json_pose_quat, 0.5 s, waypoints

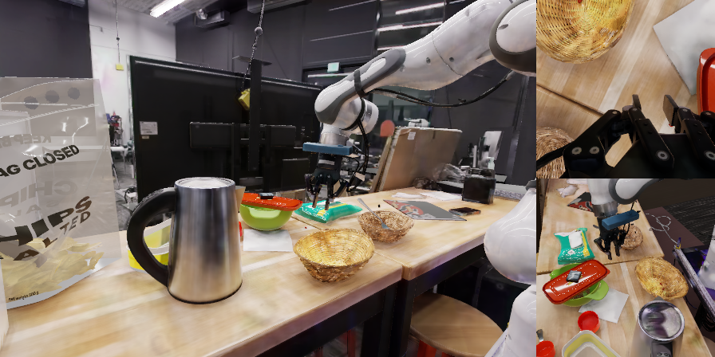R 514 -3 107, -8 28 -96, 92 38 4, 35. Camera -21 618 323, 78 -60 -17, -61 -79 4
{"arm": {"position": [0.514, -0.003, 0.107], "rotation": [0.110, -0.547, -0.824, -0.097], "gripper": 0.035}}

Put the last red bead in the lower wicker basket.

{"arm": {"position": [0.585, -0.056, 0.095], "rotation": [0.160, -0.619, -0.757, -0.132], "gripper": 0.034}}
